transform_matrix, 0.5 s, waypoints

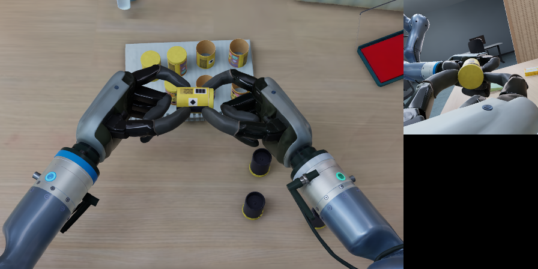R 336 -8 202, 4 98 22, 96 2 -29, 30, tips 15 57 144, 12 121 144, 1 82 87, -17 76 79, -36 79 73. L 337 15 207, 13 -93 35, 96 2 -29, 34, tips 12 52 145, 14 122 144, 21 79 98, 37 78 84, 54 84 80. Camera -8 2 879, 41 -1 -91, 0 -100 1
right matrix: 0.289 0.956 0.045 0.336 -0.221 0.021 0.975 -0.008 0.932 -0.291 0.217 0.202; gripper: 0.030; thumb: 0.015 0.057 0.144; index: 0.012 0.121 0.144; middle: 0.001 0.082 0.087; ring: -0.017 0.076 0.079; little: -0.036 0.079 0.073
left matrix: -0.261 0.957 0.128 0.337 -0.369 0.023 -0.929 0.015 -0.892 -0.290 0.347 0.207; gripper: 0.034; thumb: 0.012 0.052 0.145; index: 0.014 0.122 0.144; middle: 0.021 0.079 0.098; ring: 0.037 0.078 0.084; little: 0.054 0.084 0.080

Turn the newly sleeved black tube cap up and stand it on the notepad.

right matrix: 0.291 0.956 0.044 0.338 -0.216 0.021 0.976 -0.020 0.932 -0.293 0.212 0.201; gripper: 0.025
left matrix: -0.261 0.957 0.127 0.337 -0.369 0.023 -0.929 0.022 -0.892 -0.290 0.347 0.207; gripper: 0.051; thumb: 0.012 0.047 0.144; index: 0.014 0.126 0.144
